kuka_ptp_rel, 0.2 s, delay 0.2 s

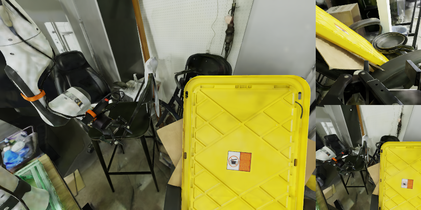R joints -1 17 17 -150 -83 105 1, 393 -118 99, 19 -92 -35, -97 -12 -23, 61. Camera 200 -497 544, 61 54 -58, 62 -78 -8

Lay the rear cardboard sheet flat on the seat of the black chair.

PTP_REL {A1 1.59, A2 7.04, A3 -3.10, A4 1.87, A5 -5.44, A6 -4.02, A7 -0.89}
GRIP(53.6)
